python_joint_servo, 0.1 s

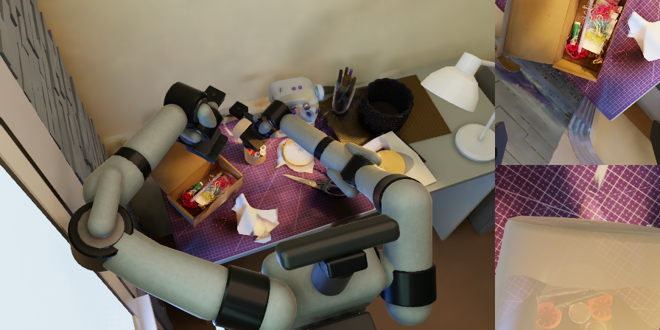R joints -36 5 -34 -65 18 62 -14, 574 -31 77, 31 24 -92, 60 -80 0, 46. L joints -102 54 -79 -108 103 70 11, 391 153 396, 28 -1 -96, -65 -74 -18, 89. Camera -209 193 1293, 50 -13 -86, -26 -96 0
right.servo_j([-0.628, 0.081, -0.602, -1.134, 0.312, 1.081, -0.246])
right.gripper.move(0.046)
left.servo_j([-1.779, 0.942, -1.383, -1.880, 1.790, 1.226, 0.190])
left.gripper.move(0.089)

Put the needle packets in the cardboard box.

right.servo_j([-0.627, 0.076, -0.600, -1.135, 0.312, 1.077, -0.246])
right.gripper.move(0.047)
left.servo_j([-1.779, 0.941, -1.389, -1.883, 1.795, 1.220, 0.197])
